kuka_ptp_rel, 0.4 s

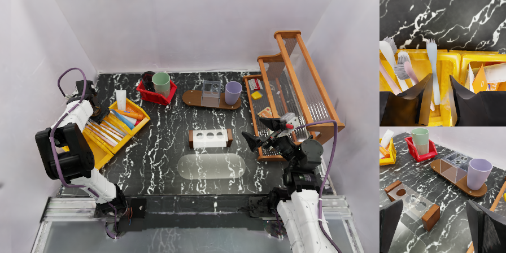R joints -5 27 16 15 -43 3, 244 -212 227, 79 61 5, 61 -79 0, 90. L joints 16 98 70 -31 -13 -40, 385 430 91, 42 35 -84, 82 -54 19, 18. Camera -123 11 849, 51 2 -86, 0 -100 -2

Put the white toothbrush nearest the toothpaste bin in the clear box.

R: GRIP(90.2)
L: PTP_REL {A1 0.06, A2 1.16, A3 -0.23, A4 1.36, A5 -0.39, A6 -0.20}
L: GRIP(19.0)
